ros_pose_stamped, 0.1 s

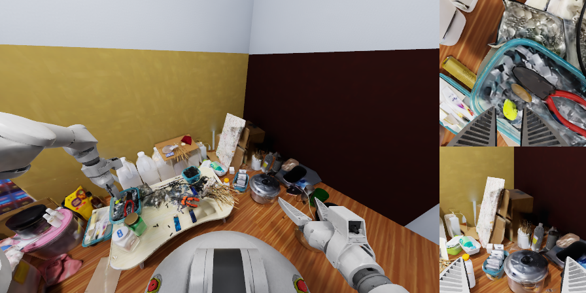R 336 -262 271, 94 -1 -34, -1 -100 1, 119. L 487 586 89, 0 1 -100, -41 -91 -1, 32. Base. Camera 36 24 706, 84 0 -55, 0 -100 0
right_pose: {position: {x: 0.3360, y: -0.2623, z: 0.2707}, orientation: {x: 0.820, y: -0.001, z: 0.573, w: 0.005}}
right_gripper: {position: 0.1191}
left_pose: {position: {x: 0.4872, y: 0.5865, z: 0.0891}, orientation: {x: -0.978, y: 0.210, z: -0.001, w: 0.003}}
left_gripper: {position: 0.0324}
base: {forward: 0.0000, left: 0.0000, turn_left: 0.000}

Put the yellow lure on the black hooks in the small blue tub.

right_pose: {position: {x: 0.3360, y: -0.2623, z: 0.2709}, orientation: {x: 0.820, y: -0.001, z: 0.573, w: 0.005}}
left_pose: {position: {x: 0.4875, y: 0.5873, z: 0.0845}, orientation: {x: -0.980, y: 0.200, z: -0.003, w: 0.002}}
left_gripper: {position: 0.0331}
base: {forward: -0.0001, left: 0.0000, turn_left: 0.000}
